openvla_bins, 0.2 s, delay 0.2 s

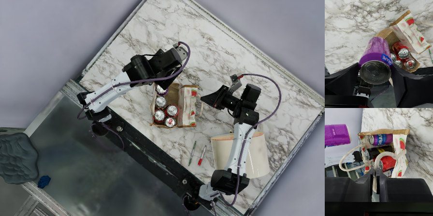R 186 -46 1001, -69 -47 54, 55 14 82, 8. L 0 -131 917, 33 -20 92, 70 71 -10, 66. Camera 1204, 0 -8 -100

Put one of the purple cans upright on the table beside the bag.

128 128 128 128 128 128 0 110 119 128 127 126 134 141
